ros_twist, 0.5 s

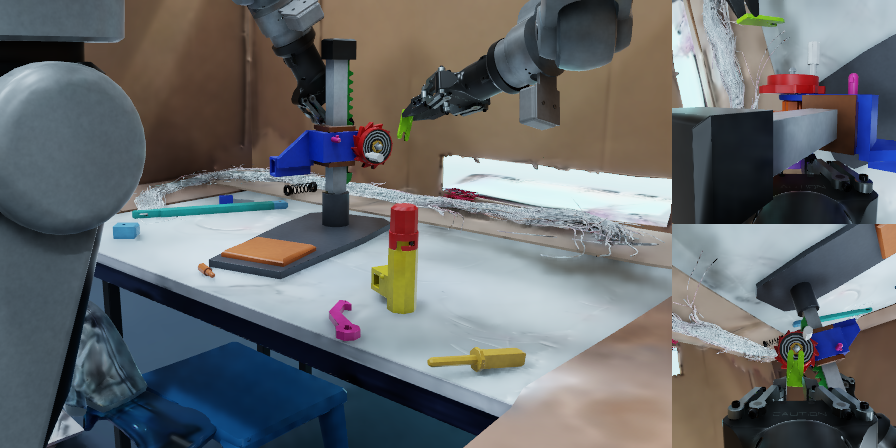R 543 -67 186, 15 91 -39, -92 27 28, 19. L 566 78 133, 49 -15 -86, -82 24 -52, 20. Camera -270 -672 272, 71 66 -24, 68 -73 1

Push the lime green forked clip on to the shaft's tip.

right_twist: {linear: {x: 0.016, y: 0.075, z: -0.010}, angular: {x: 0.26, y: 0.00, z: -0.07}}
right_gripper: {position: 0.000}
left_twist: {linear: {x: 0.000, y: 0.000, z: 0.000}, angular: {x: 0.00, y: 0.00, z: 0.00}}
left_gripper: {position: 0.000}
